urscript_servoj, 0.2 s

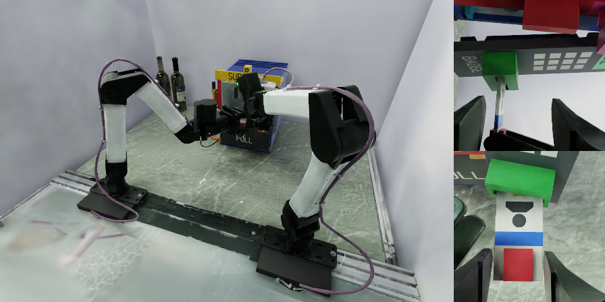R joints 45 79 59 -22 36 27, 315 -110 193, 84 2 -54, 2 -100 1, 33. L joints -51 103 44 54 -20 -93, 341 -64 197, 86 -50 -7, 8 0 100, 45. Camera -447 -266 627, 77 29 -58, 35 -94 0
servoj([0.7883, 1.3705, 1.0274, -0.3871, 0.6210, 0.4649]) # right
rq_move(157) # right
servoj([-0.8907, 1.7899, 0.7746, 0.9436, -0.3472, -1.6211]) # left
rq_move(122) # left

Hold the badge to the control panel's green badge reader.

rq_move(255) # right
servoj([-0.9098, 1.8308, 0.8148, 0.8996, -0.3734, -1.6513]) # left
